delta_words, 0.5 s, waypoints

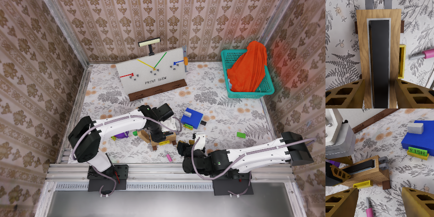R 87 820 279, -39 51 77, 89 42 18, 51. L -36 859 334, 17 98 4, 26 0 -97, 34. Camera 949, -2 87 49, 100 3 0

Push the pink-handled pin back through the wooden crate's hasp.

R left 31 down 34 near 39 tipaway 11 ccw 8 tipright 11 close 7 L up 44 tipaway 0 open 2
